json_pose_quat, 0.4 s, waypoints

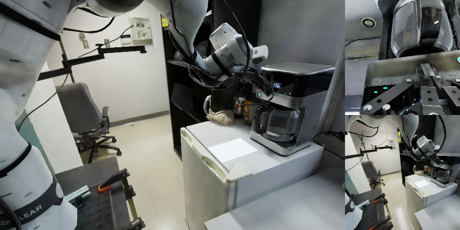R 835 98 267, 65 -16 -75, 23 97 0, 0. Camera 216 -391 510, 32 85 -41, 92 -39 -8
{"arm": {"position": [0.835, 0.098, 0.267], "rotation": [0.354, 0.110, 0.928, -0.043], "gripper": 0.000}}

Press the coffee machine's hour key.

{"arm": {"position": [0.814, 0.098, 0.269], "rotation": [0.357, 0.108, 0.927, -0.042]}}
